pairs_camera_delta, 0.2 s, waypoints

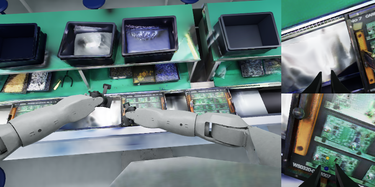R -64 180 929, -11 34 94, 91 -34 22, 21. L -213 57 895, 7 14 99, 97 22 -10, 13. Base. Head -6 68. Camera 944, 0 -38 -92

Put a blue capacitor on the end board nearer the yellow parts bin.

R: position x=+0 y=+0 z=+0 rotation rx=-0.1 ry=-0.1 rz=+0.1 grip=+7 | L: rotation rx=+0.0 ry=+0.0 rz=+0.0 grip=-1 | base forward=+0 left=+0 turn_left=+0.0
